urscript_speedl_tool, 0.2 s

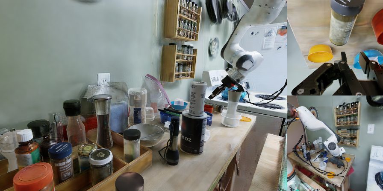R 450 219 969, -54 78 31, -62 -12 -77, 29. Camera 313, 0 22 98, 100 -2 0

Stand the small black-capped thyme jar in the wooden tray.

speedl(in_tool([0.071, -0.026, -0.026, 0.27, -0.12, -0.03]), a=5)
rq_move(172)
